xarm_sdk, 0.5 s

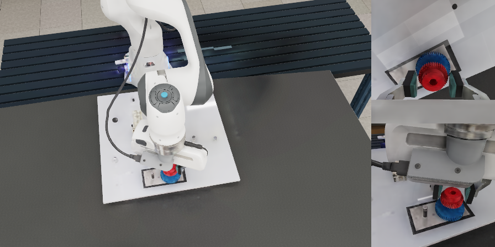R 497 -42 42, -1 0 -100, 55 84 0, 41. Camera 1055 -143 985, -59 15 -80, 27 96 -1
arm.set_servo_cartesian([496.6, -42.2, 41.6, -179.9, -0.3, 146.6])
arm.set_gripper_position(482)

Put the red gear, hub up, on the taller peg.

arm.set_servo_cartesian([497.2, -42.3, 34.8, -180.1, -0.1, 146.6])
arm.set_gripper_position(0)
